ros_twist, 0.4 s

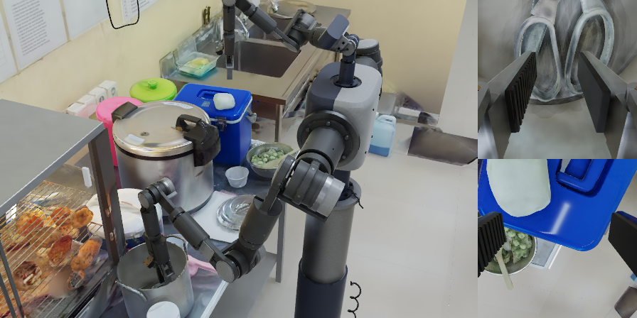R 567 -468 428, 7 -14 -99, 43 -89 15, 72. L 444 369 67, -12 1 -99, 88 -46 -11, 32. Camera -258 1454 1426, 31 -76 -56, -93 -38 0

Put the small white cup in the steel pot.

right_twist: {linear: {x: 0.000, y: 0.000, z: 0.000}, angular: {x: 0.00, y: 0.00, z: 0.00}}
right_gripper: {position: 0.074}
left_twist: {linear: {x: 0.026, y: 0.001, z: 0.243}, angular: {x: 0.00, y: 0.00, z: 0.00}}
left_gripper: {position: 0.033}
